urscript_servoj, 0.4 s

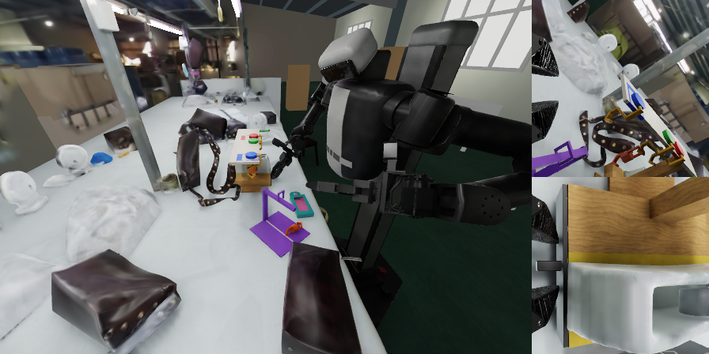R joints 70 -65 -17 -132 -76 8 -37, 252 -381 26, 55 -9 -83, -15 -99 0, 43. L joints 73 21 41 -152 12 -18 -34, 263 199 334, 73 -65 -19, -64 -56 -53, 24. Camera 482 658 662, -15 -84 -52, -98 18 -1
servoj([1.2132, -1.1383, -0.2979, -2.3085, -1.3310, 0.1449, -0.6459]) # right
rq_move(137) # right
servoj([1.2694, 0.3685, 0.7166, -2.6610, 0.2013, -0.3148, -0.5939]) # left
rq_move(188) # left

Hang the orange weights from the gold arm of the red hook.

servoj([1.3317, -1.0826, -0.3951, -2.3858, -1.2993, 0.1612, -0.6515]) # right
rq_move(133) # right
